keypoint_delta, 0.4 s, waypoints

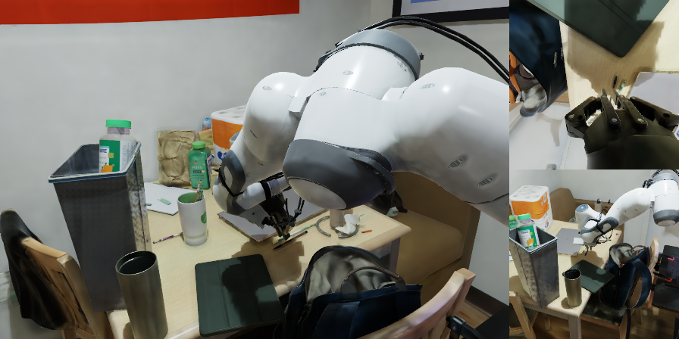R 60 546 857, 28 94 20, -64 2 77, 20. Camera 612, -1 37 93, 100 4 0

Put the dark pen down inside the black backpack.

R481505520514493508509493516
